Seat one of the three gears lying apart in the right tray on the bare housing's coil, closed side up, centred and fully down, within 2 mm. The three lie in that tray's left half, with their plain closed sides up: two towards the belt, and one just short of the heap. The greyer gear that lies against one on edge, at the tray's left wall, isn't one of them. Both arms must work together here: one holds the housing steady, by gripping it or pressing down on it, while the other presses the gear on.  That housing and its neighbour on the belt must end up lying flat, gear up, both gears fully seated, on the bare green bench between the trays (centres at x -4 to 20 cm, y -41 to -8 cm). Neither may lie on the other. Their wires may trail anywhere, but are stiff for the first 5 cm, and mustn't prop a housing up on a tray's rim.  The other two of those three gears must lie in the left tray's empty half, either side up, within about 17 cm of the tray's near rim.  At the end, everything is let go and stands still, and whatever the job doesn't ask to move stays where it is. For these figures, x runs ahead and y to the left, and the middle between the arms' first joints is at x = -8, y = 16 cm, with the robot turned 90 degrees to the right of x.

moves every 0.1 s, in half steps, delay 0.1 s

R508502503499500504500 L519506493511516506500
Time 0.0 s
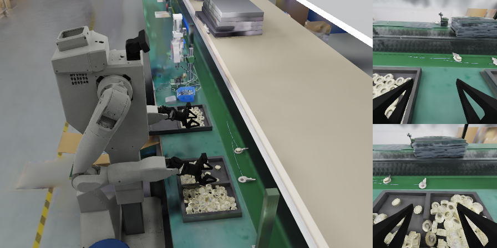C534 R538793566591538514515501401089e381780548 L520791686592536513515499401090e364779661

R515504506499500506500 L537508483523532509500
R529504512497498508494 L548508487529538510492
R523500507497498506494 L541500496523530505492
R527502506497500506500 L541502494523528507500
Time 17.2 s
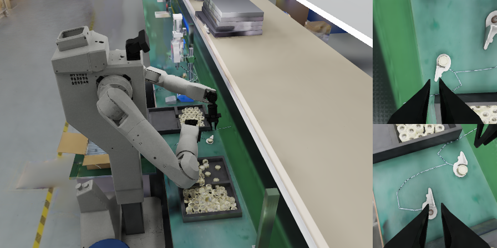C534 R512808652511585552598499480024e496751517 L543807683506596473400506498017e441747742

R532484462500518498500 L449498475476494501500
R566460447507530491508 L447492474472494500495
R547480454505522495508e500470460 L450492483472492498494
R545492424504530499505e487466437 L442496482470492498500
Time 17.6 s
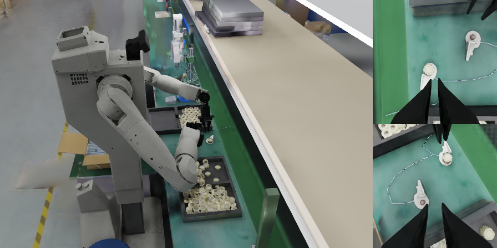C534 R518806642519585550594499465029e494748509 L533806678509589456401506491012e429748745

R538490447500522498500 L432504478470492500500
R568468433505534491507 L431504472467492501500
R543482452505524495507e493476465 L435502474467492501500
R545488428504530499500e479472449 L439502477470492500500
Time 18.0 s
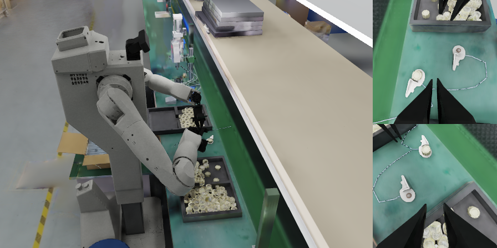C534 R525805630528584547586499449036e491744499 L523805673514577438402504483009e416747748

R538490447500522498500 L437498477470492498500
R564474432503532492507 L437502475470492500495e430500498
R537486455503520496507 L447504478474494500495e442504494
R544484436505528497500 L447506474472492500500
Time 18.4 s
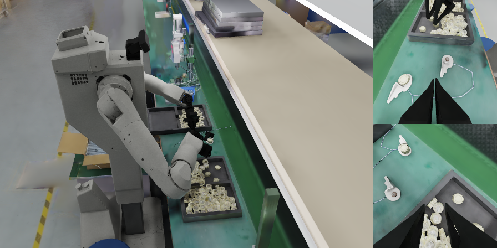C534 R532805618536583542576500435042e487740492 L513804670520563425403502476002e404746749

R535488453503522496500 L457504476476494501500
R537490451503522496500 L468524471488498500500
R542496449503524496500 L484540469
R545514468503518496500 L500538470
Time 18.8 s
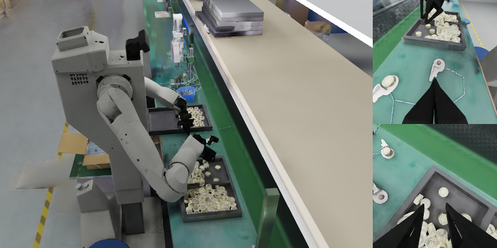C534 R537804609542582538566501425043e483739487 L506808666523553419404499472000e396747748

R543536484500508498500 L506536475
R534538501 L510516487
R524528516 L509498493
R518508515 L506492499
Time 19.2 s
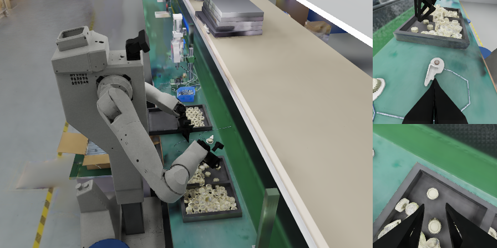C534 R543812605544583535562501421043e482740487 L505815662523553418404498472000e397752744

R515494508 L504492499
R516488502 L503492496
R516486500 L502494498
R516486500
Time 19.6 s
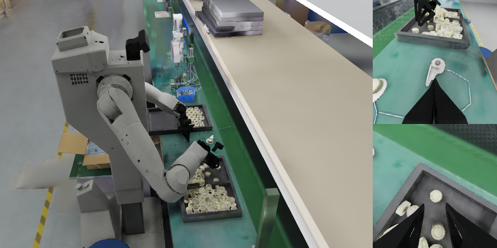C534 R543814607543583536562501422043e483741489 L506815662523553418404499472000e397752744

R510490501
R506494501
hold
hold
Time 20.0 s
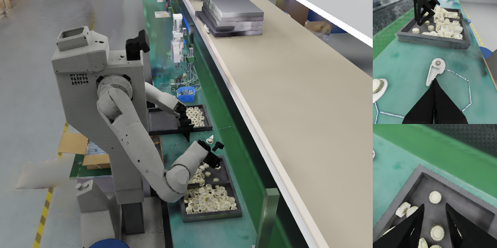C534 R544813607544582536562501422043e483741489 L506814662523553418404499472000e397752743

R509508505 L506510485
R517520510 L514520474
R520526515 L516522470
R515526522 L512524473498502502500
R509524520 L506522489
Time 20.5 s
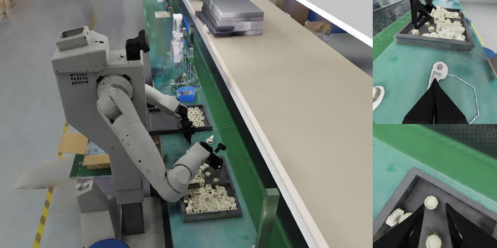C534 R548816608545582535561500421043e484743491 L508816657523552418404500473000e399756741

R508524513 L505520497
R505520509 L500520500
R503516507 L500522502
R499510506500500500491 L498514500
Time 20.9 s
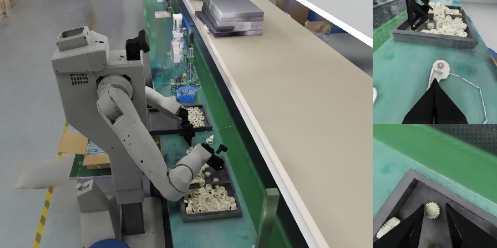C534 R550820610545582536561500421043e485745494 L509821657523552418404500473000e400758739

R497504506500500500491 L498506498
R495502503500500500482
R498502502500500500482
R498502502500500502482
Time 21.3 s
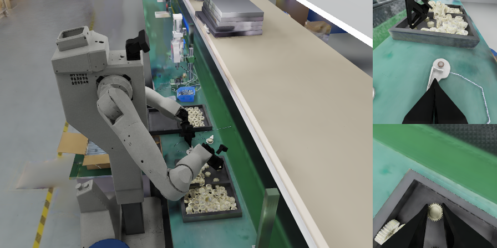C534 R550820610546581536561500421029e486745495 L509821657522552418404499473000e400758738

R496502501500500502491
R498502502500500500491
R498484502500500500491
R496466499
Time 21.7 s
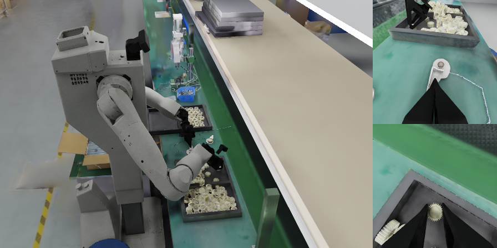C534 R550820610546581535561500421029e486744495 L509821657522552418404499473000e400758738

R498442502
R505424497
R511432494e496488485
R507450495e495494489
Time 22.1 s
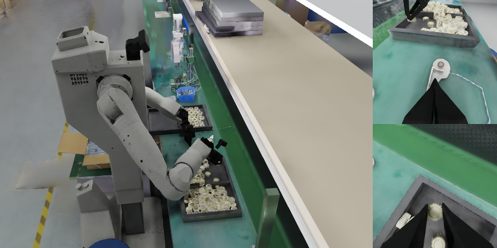C534 R550807611546581536562500421029e486743493 L509821657522552418404499473000e400758738

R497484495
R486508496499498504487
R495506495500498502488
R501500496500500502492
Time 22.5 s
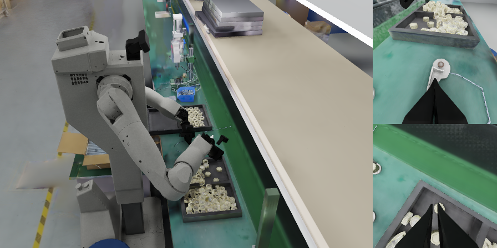C534 R550805611546581536561500421005e486742492 L509821657522552418404499473000e400758738

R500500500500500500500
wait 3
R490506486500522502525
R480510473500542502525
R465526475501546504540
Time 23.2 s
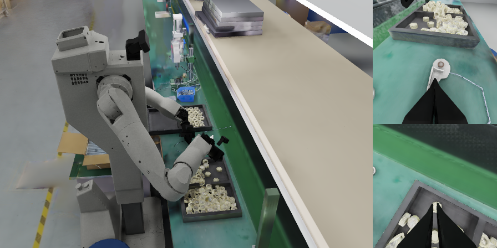C534 R551805608551581530552498415015e485743492 L509821657522552418404499473000e400758738

R458538484501542506525
R477538495501524504513
R499530504502506502500
R516510504
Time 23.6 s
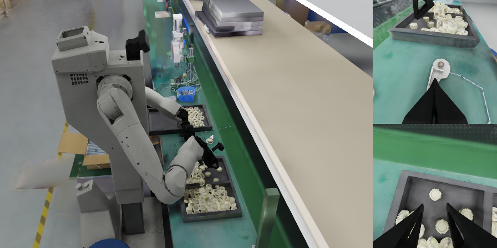C534 R544813605553583518532501405047e481748494 L509821657522552418404499473000e400758738

R510502499
hold
R502498502
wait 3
R511512508 L500502500
R522526513 L500504500
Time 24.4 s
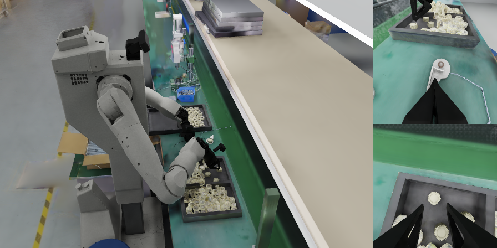C534 R546814605553583518531501405047e481749495 L509821657522552418404499473000e400758738

R524534514 L500506500
R519534511 L500508500
R509528505 L500508502
R506524501 L498510502
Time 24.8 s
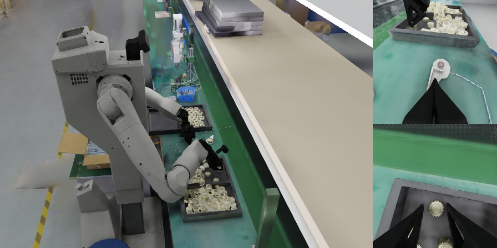C534 R550820607554582518531501405047e483751498 L509821657522551417403500474000e400759738

R502514498498500500491 L498510502
R500508498498500500491 L498510502
R498504500500500500482 L497510504
R498504500500500500482 L497508504
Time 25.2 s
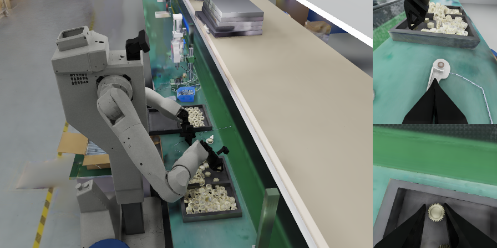C534 R551821607554582518531501405034e483752499 L509821657522551417403500474000e400759738

R498504498500500500482 L497508504
R498502498498500502482 L497508504
R498502498498500502491 L499506504
R500502498500502500491 L500506502
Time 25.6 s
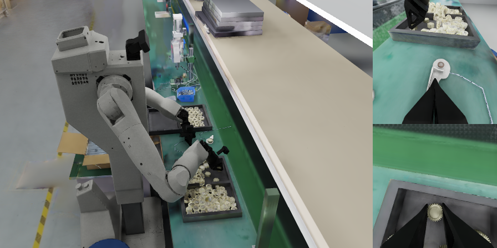C534 R551821607554582518531501405029e483752499 L509822657522551417403500474000e400759738

R498502500500500500491 L500506502
L498506502
L497506504
L499506504
L497506504
L498506502
L498506502
L497506504
R500480500 L498506502
R500458500 L499506504
R497432504 L498506502
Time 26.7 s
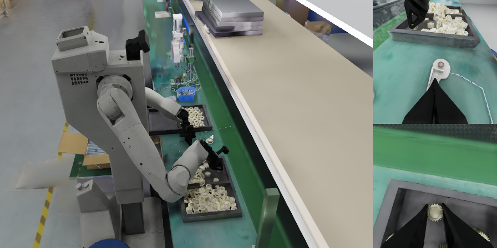C534 R550820608554582518531500405029e483751499 L509822657522551417403500474000e400759738

R504412503 L497506504
R485428520500484498490 L497506504
R470444538500468498490 L498506502
R445470559502450498490 L498506502
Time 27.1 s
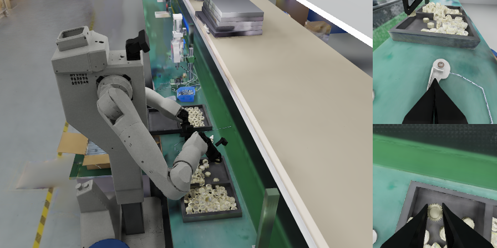C534 R548806611552582522538500408029e487746497 L509822657522551417403500474000e400759738

R425490570500438500490 L497506504
R421496571500436500490 L499506504
R429490571500438498490 L498506502
R437480576503438496490 L498506502
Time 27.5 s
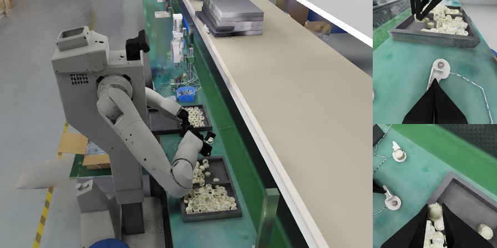C534 R529807626534583544577502436029e491742498 L509822657522551417403500474000e400759738

R432480581503436496490 L498506502
R434484579501438496490 L497506504
R437490576501440496490 L497506504
R457508560503460496490 L498506502
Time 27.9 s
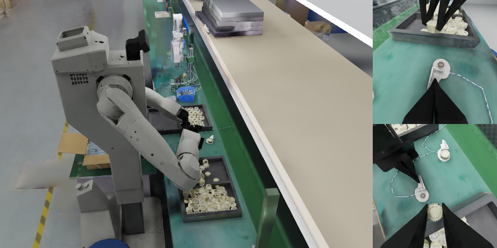C534 R513805641511582556597503477029e499739504 L509822657522551417403500474000e400759738

R478524543503478496490 L500506502
R486540524500492498490e487538522 L497506504
R486550510e472548514 L497506504
R489544505 L498506502
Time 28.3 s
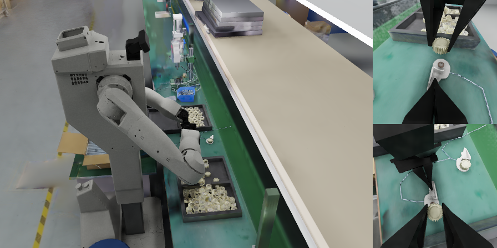C534 R511809647508582557599500487029e502740510 L509822657522551417403500474000e400759738

R488538500 L500506502
R495514503 L498506502
R505496507e494508501 L497506504
R505494505e494506499 L497506504
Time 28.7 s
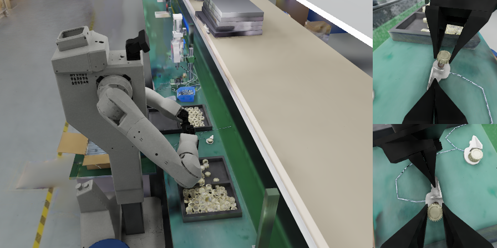C534 R509816647506582556599501487029e499745511 L509822657522551417403500474000e400759738

L497506504
R496504497 L498506502
L498506502
L499506504
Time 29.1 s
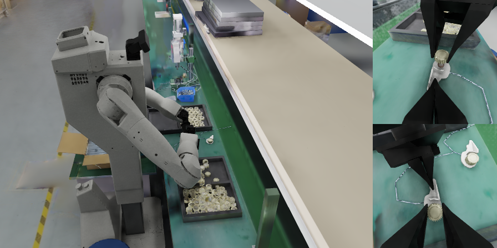C534 R509816647507582557599501487029e498745511 L509822657522551417403500474000e400759738

L499506504
L498506502
R500508502 L497506504
R497516504 L497506504
R495518503 L498506502
R493516505 L498506502
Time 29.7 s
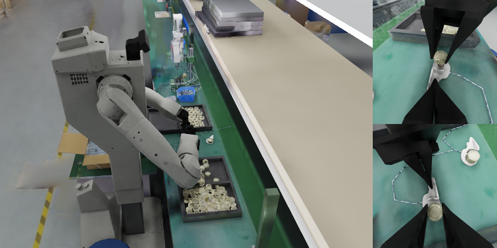C534 R510818647507582556599501486029e497746511 L509822657522551417403500474000e400759738

R495514503e482520499 L497506504
R498514502e480522499 L498506502
R494520497 L497506504
R493522495 L497506504
